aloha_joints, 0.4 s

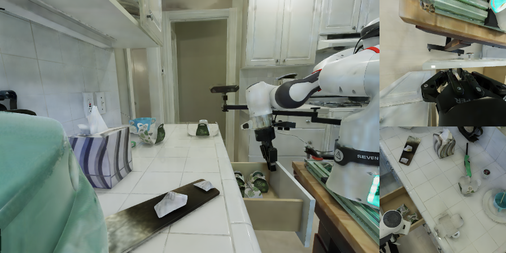R joints -146 68 76 -160 -82 106 5, 180 -177 120, -20 19 -96, -1 98 20, 24. Camera 428 550 450, 11 -97 -21, -99 -11 -2
[-2.555, 1.182, 1.335, -2.792, -1.426, 1.856, 0.088, 0.27]

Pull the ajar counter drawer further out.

[-2.537, 1.159, 1.354, -2.787, -1.388, 1.811, 0.088, 0.27]
